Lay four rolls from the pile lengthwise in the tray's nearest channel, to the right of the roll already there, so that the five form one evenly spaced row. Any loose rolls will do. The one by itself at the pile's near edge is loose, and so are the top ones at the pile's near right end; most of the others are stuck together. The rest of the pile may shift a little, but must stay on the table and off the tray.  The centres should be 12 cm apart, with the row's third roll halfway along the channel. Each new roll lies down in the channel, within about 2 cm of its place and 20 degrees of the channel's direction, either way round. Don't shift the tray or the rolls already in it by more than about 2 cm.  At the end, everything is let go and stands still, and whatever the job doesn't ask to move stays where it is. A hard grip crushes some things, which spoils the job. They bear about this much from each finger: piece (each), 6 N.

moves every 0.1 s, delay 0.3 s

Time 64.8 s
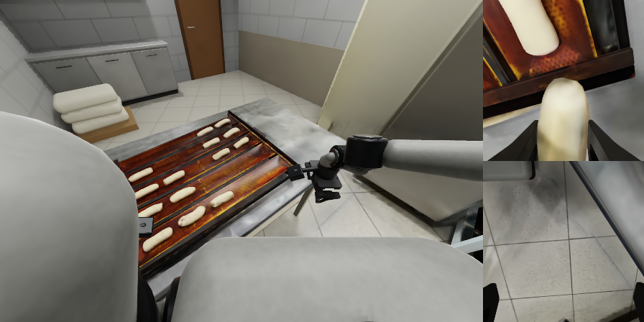C546 R562616324502600503502497600089e614529267 L421616282492600500528503404031e424503219

L522498520501495499500
L530498525502497498500
L522499516
L520499515500498499500
L524499517500495499500
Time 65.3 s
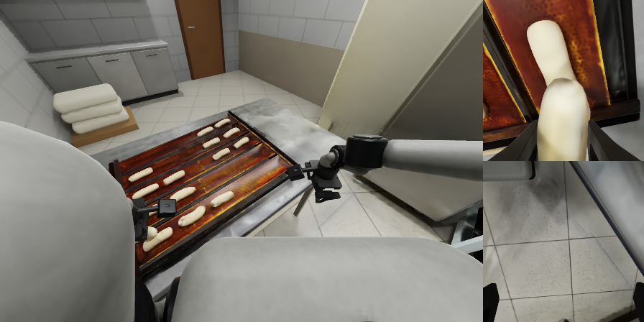C546 R562616324502600503502497600089e614529267 L434615291496600500533502406031e418507229

L531499523501497499500
L523501512
L522502512500498499500e502503528
L524501515500496499500e503503535
L529496525501498500500
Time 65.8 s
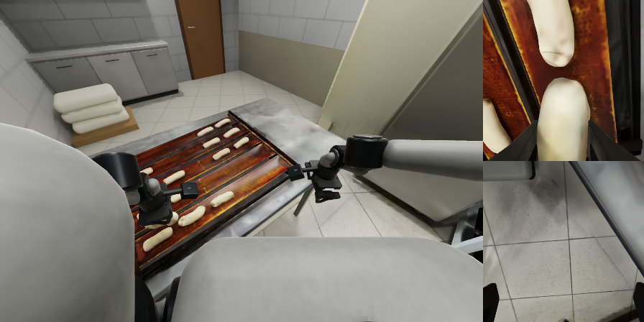C546 R562616324502600503502497600089e614529267 L446614301498600502536502407031e415511244

L520496518
L518502510499498500500
L521503512499495500500
L529500521501497499500
L519502511e508506525
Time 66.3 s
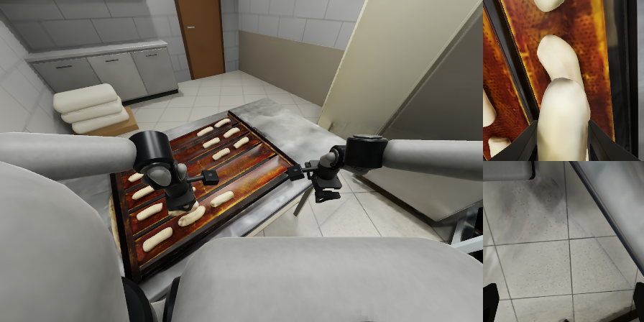C546 R562616324502600503502497600089e614529267 L457613308500600501542501409031e416514259

L518503510498498500500e510506525
L523500516499496500500
L530499521501497500500
L519502510
L518502509499498500500
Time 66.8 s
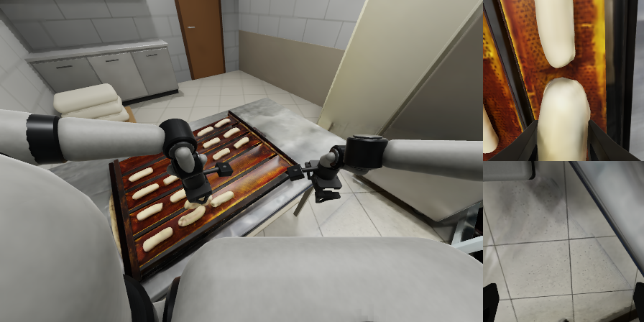C546 R562616324502600503502497600089e614529267 L470612318503600503546501411031e419519272

L522500516499496500500
L529500521500497500500
L521501510e518499519
L519501510499499500500e520495516
L523499517500497499500
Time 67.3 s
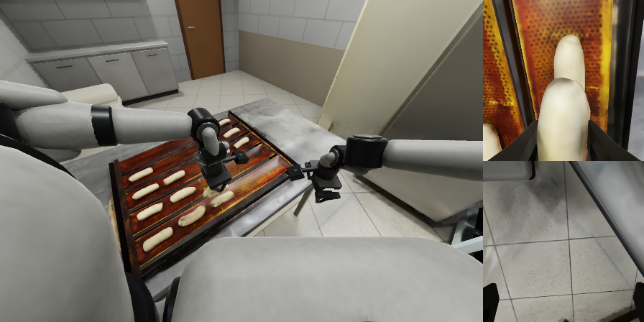C546 R562616324502600503502497600089e614529267 L482612326504600504550502414031e425524284

L530498522501497499500
L523499513e523493515
L521505511500498500500e525493514
L524509515
L527511518500498499500
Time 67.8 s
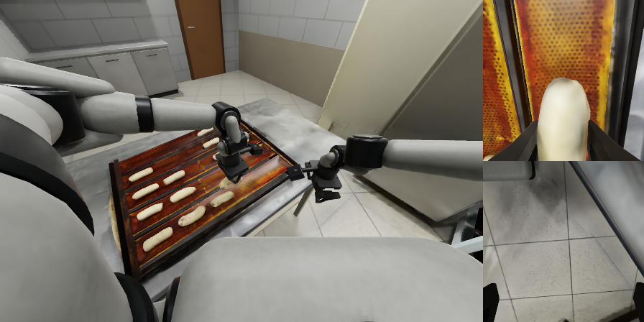C546 R562616324502600503502497600089e614529267 L495611334505600504553501415031e437525294

L521508509e523498511
L511513505e520495507
L506515504
L506517502
L504517499
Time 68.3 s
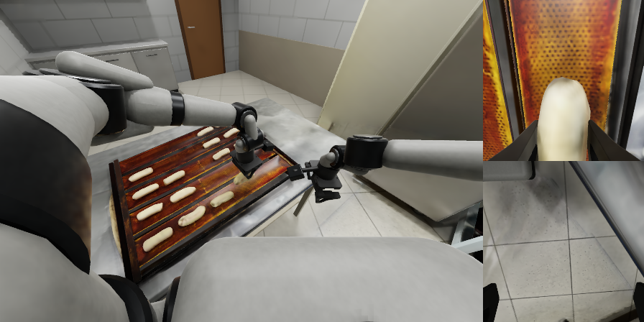C546 R562616324502600503502497600089e614529267 L505615341506600505556501417031e447526301

L502515500e513498503
L501512501e514493502
L502506501
L504504501
L502506500
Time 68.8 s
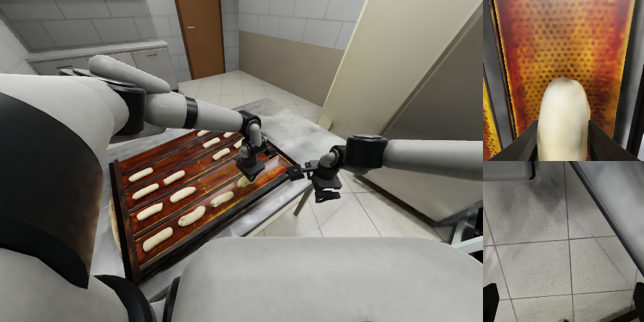C546 R562616324502600503502497600089e614529267 L506623342505600504555500417031e453526303

L501507500499498500500e509496501
L501507499e510495501
L500504499
L500503500
L499502499
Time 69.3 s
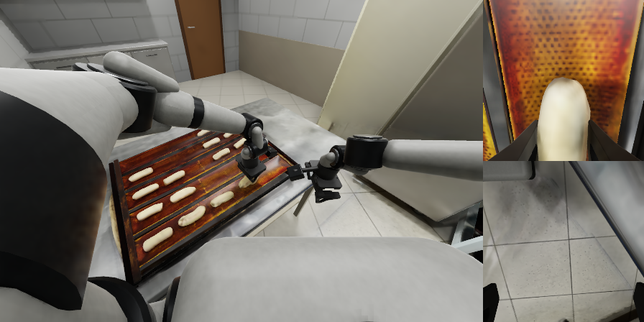C546 R562616324502600503502497600089e614529267 L508625343506600504556500417031e456525303

L498502498
L498502498
L498503498
L498502498
L498501499
L499501499
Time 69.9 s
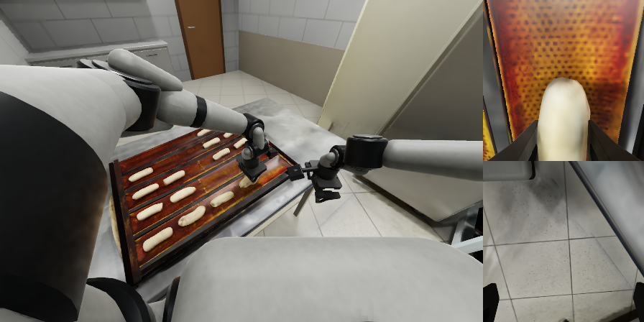C546 R562616324502600503502497600089e614529267 L509625344506600505556500417031e457525304

L499501499
L499501499
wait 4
L499501499500500500526
L499501499500500500526
L501499501500500500514
L502497502
L502498502
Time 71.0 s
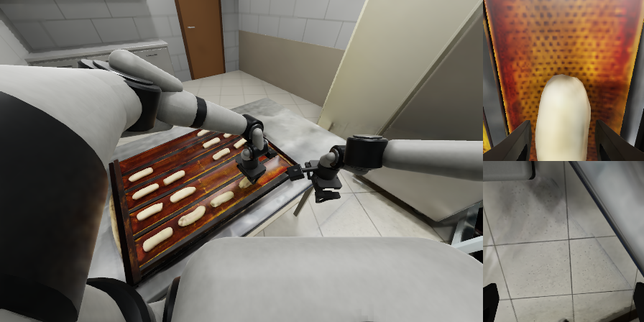C546 R562616324502600503502497600089e614529267 L508626343506600504557500418048e457525304

L502499501
L501498501
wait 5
L500489501
L500478500
L493468495500499500500
L483465490500497500500
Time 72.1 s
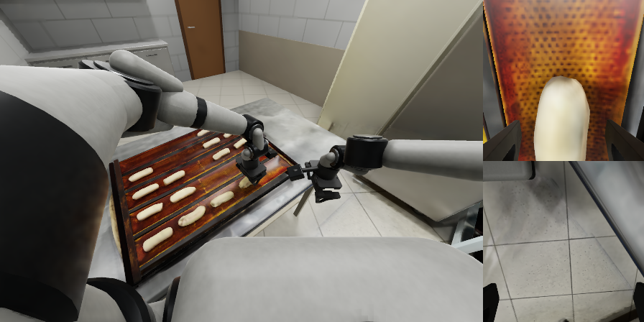C546 R562616324502600503502497600089e614529267 L509625343506600504557500418055e457524303

L471477486500495501500e484469480
L465491485500494502500e484474480
L463499482500494501500
L477499487500496500500
L476499488500495501500
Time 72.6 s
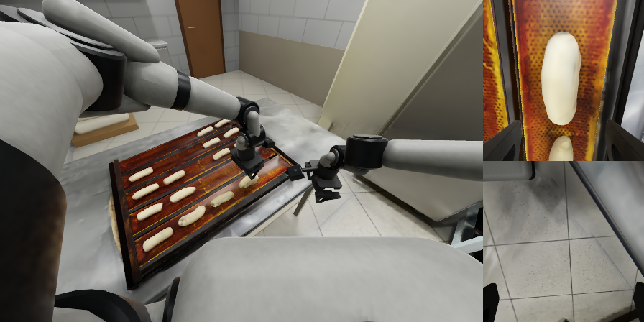C546 R562616324502600503502497600089e614529267 L501612338505600504561500421055e452512297

L472501484500495501500e490484482
L465502479500494501500e488482478
L476499488500496500500
L480498488500496499500
L474501482500495499500
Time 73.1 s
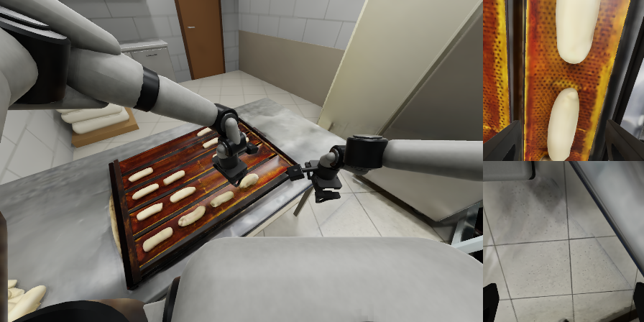C546 R562616324502600503502497600089e614529267 L488612331504600504567500426055e445507290

L465503478499493500500e485489477
L475501488500496501500e493491484
L480498488500497500500
L476499483500496499500
L465502478499494500500
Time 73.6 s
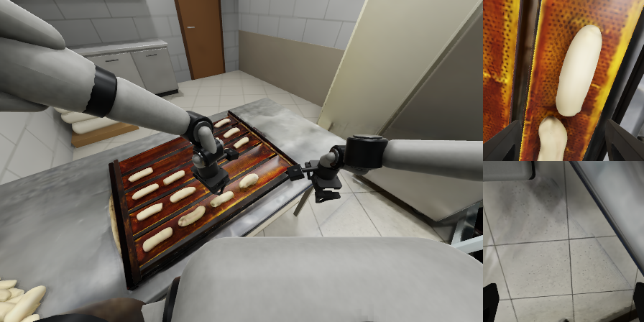C546 R562616324502600503502497600089e614529267 L473612323503600504574500433055e438502279

L475502486500496500500
L479500487500496500500
L475501482500496500500
L467502478499494500500e477506469
L478501486500496500500e480509477
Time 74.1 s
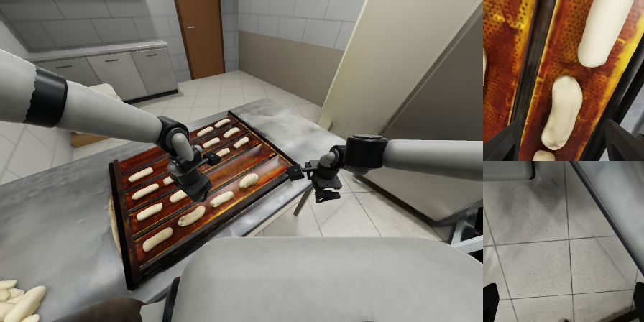C546 R562616324502600503502497600089e614529267 L463612317503600504579500438055e433500271

L478502484499496500500
L473502480499496500500
L466502477499494500500
L477502482498496501500e486508475
L480501483499496501491e486510475
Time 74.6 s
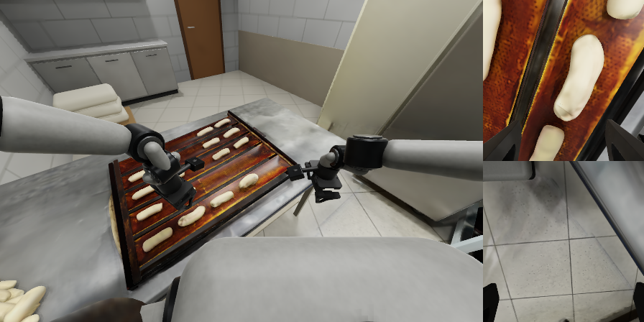C546 R562616324502600503502497600089e614529267 L450612309504600505584500445055e425502258

L474502480499495500491
L465504474498493500500
L477502483499496500500
L476500486500496501500
L472501481499495501500e495508471
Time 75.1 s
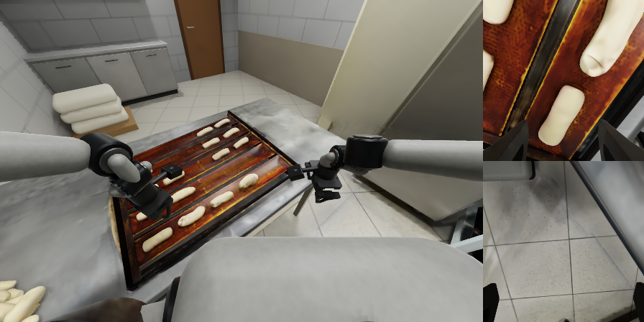C546 R562616324502600503502497600089e614529267 L438612302503600504587499452046e420504246

L464502475498493501500e495510467
L479504479498495499500
L481504480498495499500
L475502480498495500500
L466502476498494501500
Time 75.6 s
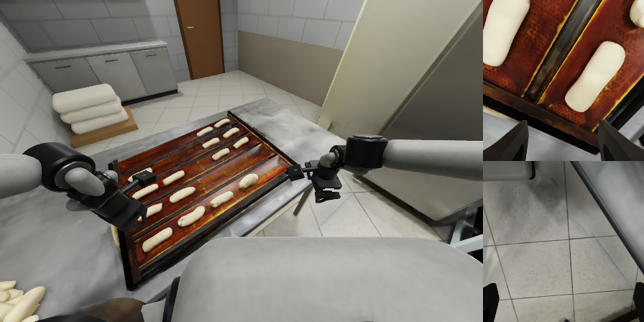C546 R562616324502600503502497600089e614529267 L423612294502600504592500461046e419506232

L476502482499496501500
L478502483499495500500
L474502480499495500500
L466502476499494501500
L479503482499496500500
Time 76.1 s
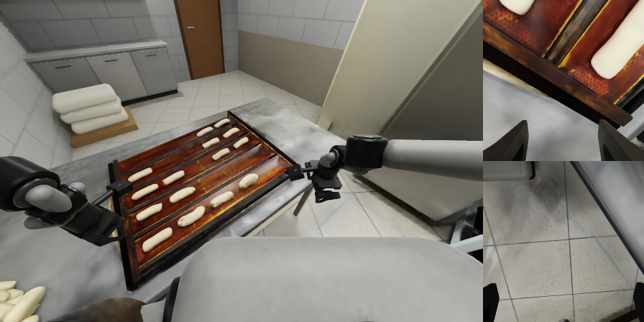C546 R562616324502600503502497600089e614529267 L412612287502600503594499467046e420508223

L479502483499495500500
L474502480499495500500e503497493
L467502477499494501500e503496493
L481506478498496499500
L484507478498496498500
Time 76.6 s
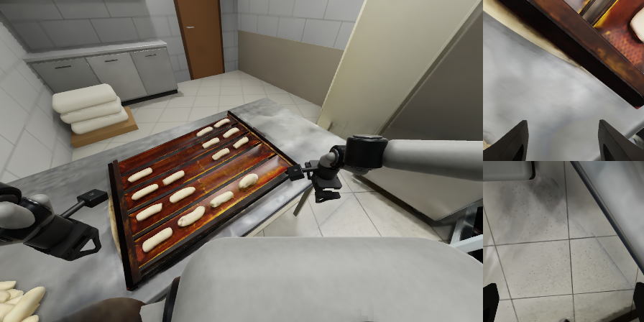C546 R562616324502600503502497600089e614529267 L397611279500600503597501476046e421509217

L473503479499495500500
L467502476498494501500
L480502483498496500500
L480502484499497500500
L475502482500496500500
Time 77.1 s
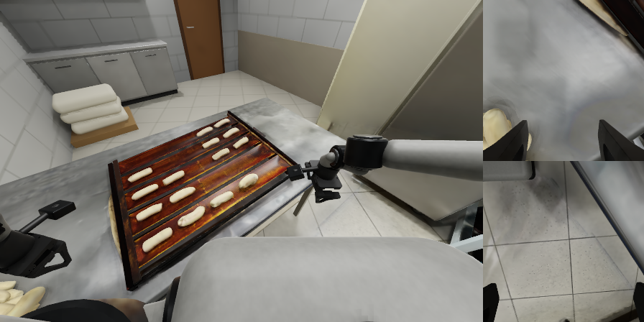C546 R562616324502600503502497600089e614529267 L386612271500600502599500484046e422509215

L468501477499494501500
L480502483498496500500
L485502487498498499500
L487502489499498499500
L486502488
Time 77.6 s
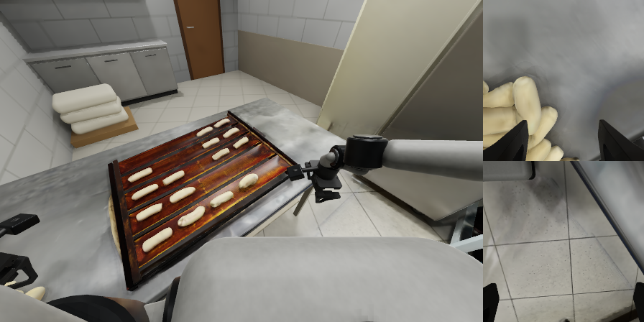C546 R562616324502600503502497600089e614529267 L371612262499600501600501494046e422508216

L490503491500498499500
L493502493
L496503493499499499500
L497503493
L498503494
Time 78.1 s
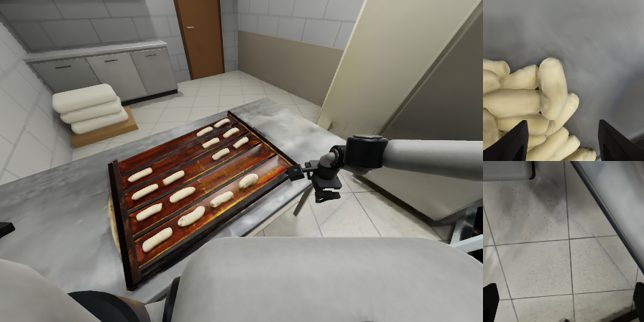C546 R562616324502600503502497600089e614529267 L365612258499600502600501497046e421508218

L498503494499499499500
L498503493
L498503493
L499503494
L501503495
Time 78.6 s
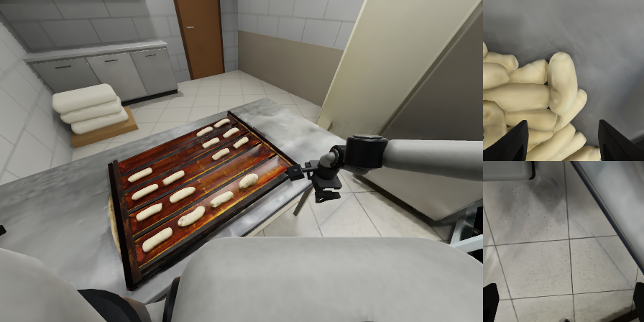C546 R562616324502600503502497600089e614529267 L362612257498600501600502499046e421508219

L503503497
L503503497
L503503497
L503503496
L502502498
hold
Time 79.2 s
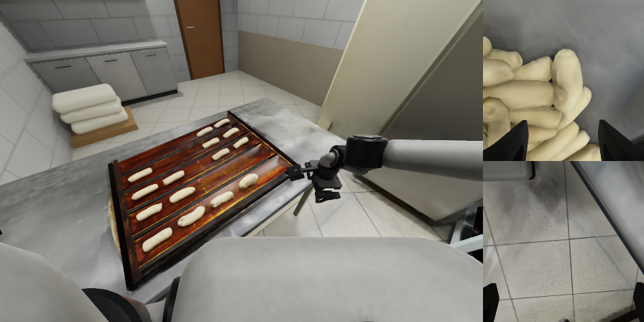C546 R562616324502600503502497600089e614529267 L361612256498600501600502499046e421508220

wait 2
L500510499
L500519500
L498528499
L497529501
L498523500
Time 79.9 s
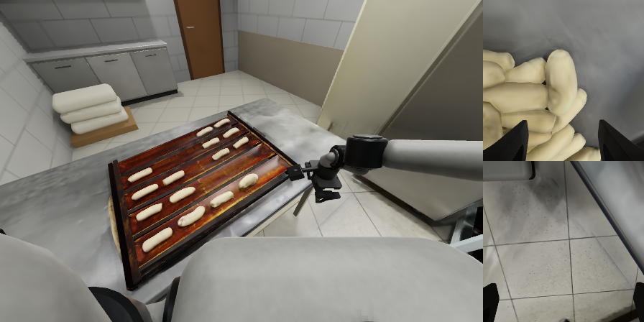C546 R562616324502600503502497600089e614529267 L362617255501600501600499499046e419509223

L498519500
L497517500
L499516498
L498513498
L497510499
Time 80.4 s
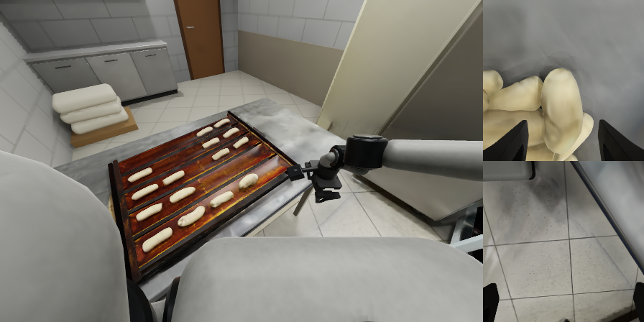C546 R562616324502600503502497600089e614529267 L362628256501600501600499499046e416511235

L498508499
L498506500
L497505500
L497505500
L498505500
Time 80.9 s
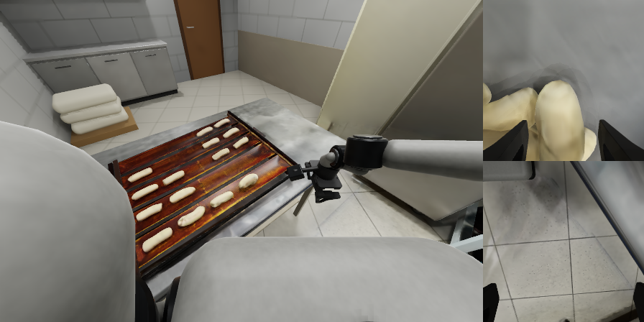C546 R562616324502600503502497600089e614529267 L362634256501600501600499499046e414514241

L498505501
L497502501
L497500501
L496499502
L496499502
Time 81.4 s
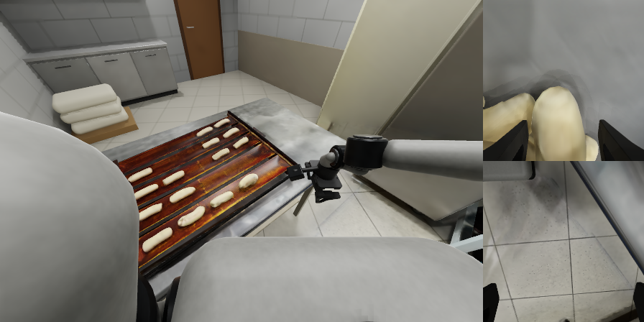C546 R562616324502600503502497600089e614529267 L363636256501600500600499499046e414516243

L497499502
L498499501
hold
hold
L500500500500499500482
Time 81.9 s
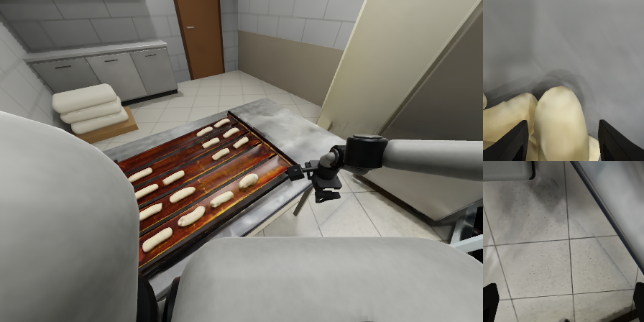C546 R562616324502600503502497600089e614529267 L362636256500600500600500499046e414516243

L500500500500499500482
L500500500500500500492
hold
hold
hold
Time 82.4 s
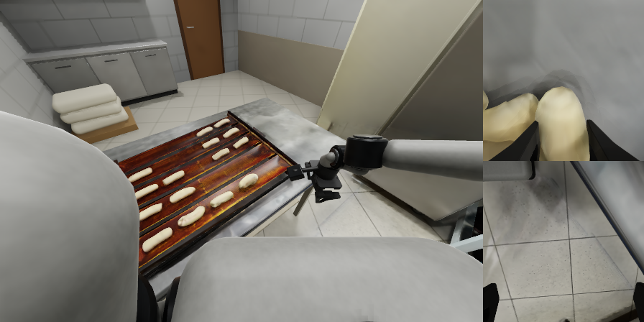C546 R562616324502600503502497600089e614529267 L362636256500600500600500499029e414515242

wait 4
L501493500
L502487501
L503479502
L503476501
L504471501
L506467502
L504479504
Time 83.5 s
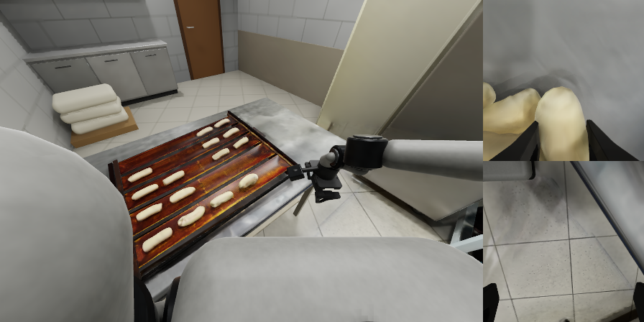C546 R562616324502600503502497600089e614529267 L362629257499600500600501499029e415512237

L502493503
L503501499
L503501499
L504501498
L502500499
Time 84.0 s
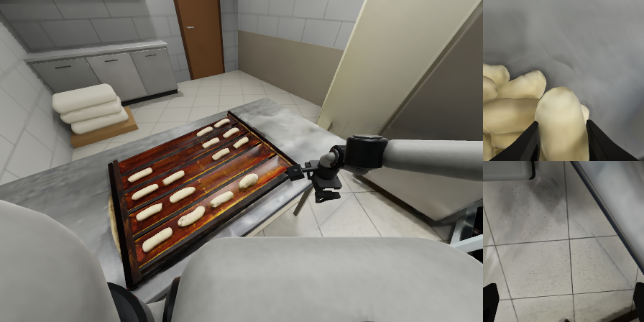C546 R562616324502600503502497600089e614529267 L363621258498600502600502499029e418509227

hold
hold
hold
L510499504500501500500
L519498508500503500500
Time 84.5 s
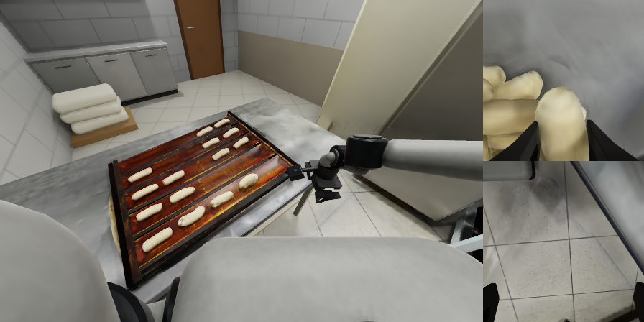C546 R562616324502600503502497600089e614529267 L363621258499600501600501499029e419509226

L526497514501505500500
L527496514501506501500
L520497511501504501500
L520496512501504501500
L524496512501505502500
L531495518502506501500
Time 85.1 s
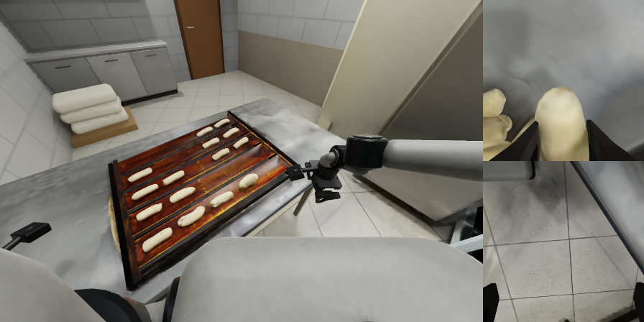C546 R562616324502600503502497600089e614529267 L378620263502600501599498490029e420508221

L516496511501503501500e501496499
L515496510501503501500e501496501
L523499509500504501500
L534500511500505500500
L518499508500503501500
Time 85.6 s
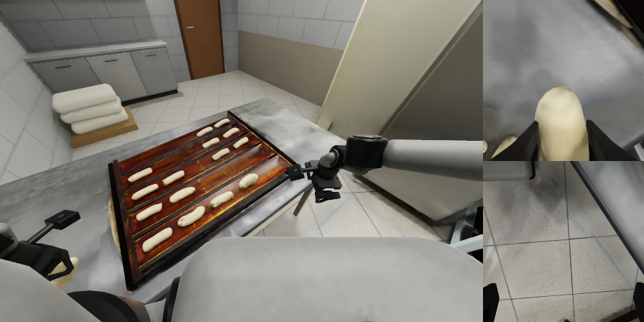C546 R562616324502600503502497600089e614529267 L388618270501600503598500482029e421508218

L519498510500503500500
L525498512500504500500
L536497519502506499500
L521498512501504500500
L519499510500503500500
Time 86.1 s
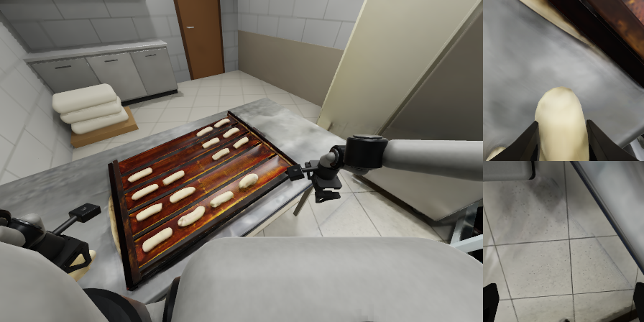C546 R562616324502600503502497600089e614529267 L401617275501600502597500474029e421508219

L525498514500503500500
L535497519501506499500
L521498512501504500500
L518497513501503500500
L524496518500504501500
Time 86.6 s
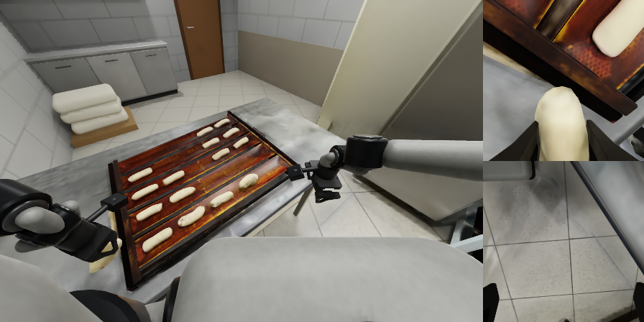C546 R562616324502600503502497600089e614529267 L415617281502600502594499467029e420508223

L534496522501506500500
L522499513501504500500
L519499511500503500500
L525498517500503500500
L533497522501505499500
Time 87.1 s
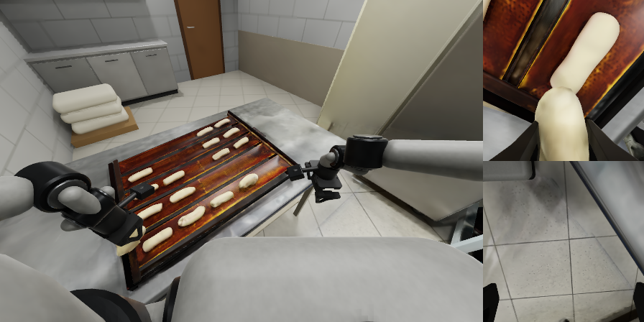C546 R562616324502600503502497600089e614529267 L427615289502600503591499459029e418508231

L522499512500504500500
L520499511500503500500
L525498517500504500500
L533497522500505499500
L521498512500503500500
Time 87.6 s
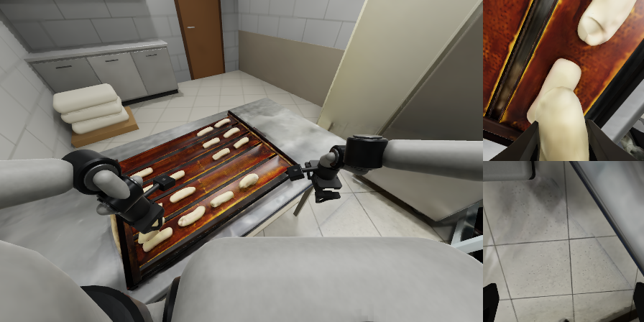C546 R562616324502600503502497600089e614529267 L438614295502600503590500455029e416509241

L519499511500503500500
L524499516500503500500
L532498523500505500500
L518499514
L518499512500503500500
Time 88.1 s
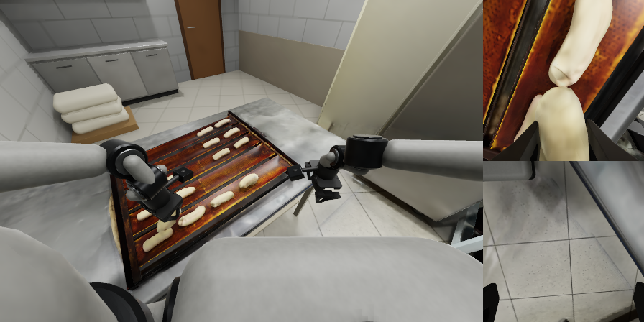C546 R562616324502600503502497600089e614529267 L451613304504600503586499449029e417510253

L523498516500502500500
L532497523501504500500e519494535
L520498516501503500500e518490523
L519497517502503501500
L525497519501503500500
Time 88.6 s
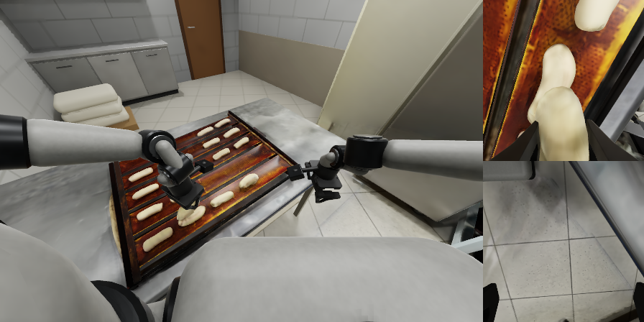C546 R562616324502600503502497600089e614529267 L464612311504600502583498444029e421512266

L533497522501505499500
L521498515
L519498516501502500500e522491517
L524498519501502500500e529489521
L535494525502504499500
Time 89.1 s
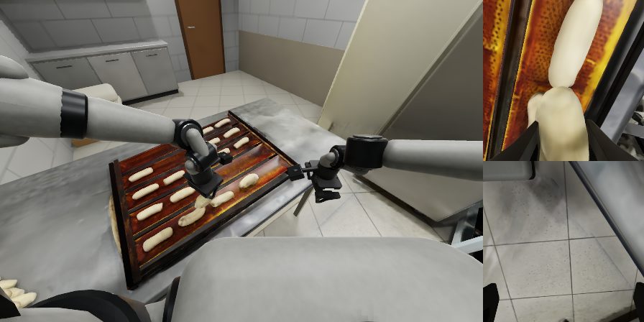C546 R562616324502600503502497600089e614529267 L475611319504600503578498437029e430510278

L525496515501503499500
L521498513500502500500
L525499517500502500500e529493516
L533498522501504499500e537492518
L524496514501504499500
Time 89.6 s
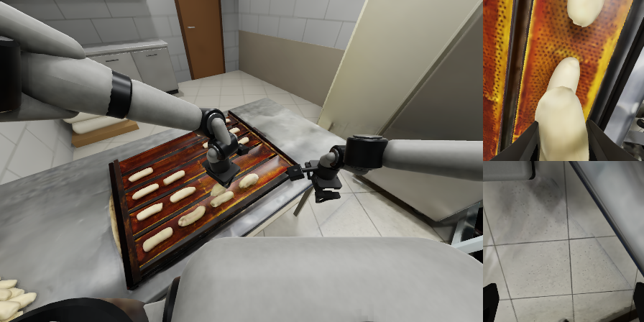C546 R562616324502600503502497600089e614529267 L485610327504600504575500434029e439507286

L521498513500503499500
L526498518500502499500e529497511
L535497522501504499500e537497513
L524497511501504500500
L521498512500503499500
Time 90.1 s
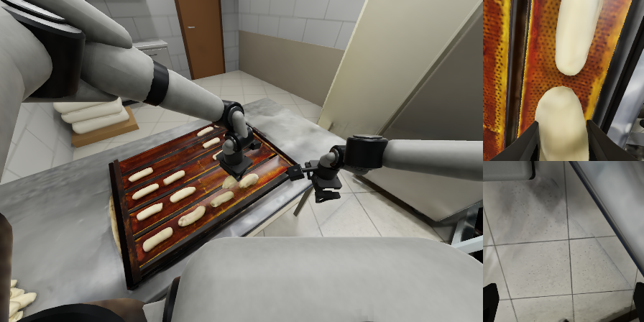C546 R562616324502600503502497600089e614529267 L497609336504600503571499430029e452506293

L526498518500503499500
L534497522501504499500e533505510
L524500509499503499500e526500504
L521499511500503500500
L524498518501503500500
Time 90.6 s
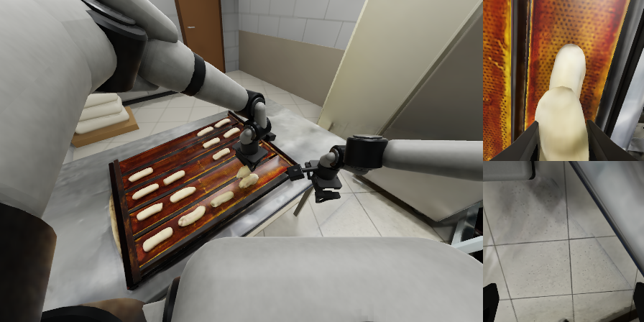C546 R562616324502600503502497600089e614529267 L511608344506600504567499425029e465507297

L530498522501504500500
L525499509499504499500
L522507509499503499500
L524512515500503500500
L529512517501503499500
